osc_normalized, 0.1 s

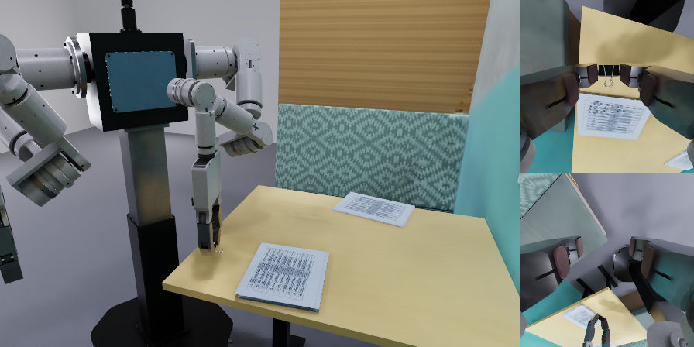R 355 -436 200, 0 2 -100, -100 3 0, 101. L 393 41 89, 0 0 -100, -71 70 0, 45. Base. Head 16 52. Camera 1256 -404 672, -76 55 -34, 59 81 0

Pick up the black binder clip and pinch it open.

[0.000, 0.000, 0.000, 0.000, 0.000, 0.000, -1.00, 0.000, 0.000, 0.000, 0.000, 0.000, 0.000, 0.13, -0.009, 0.030, 0.013, 0.000, 0.000]
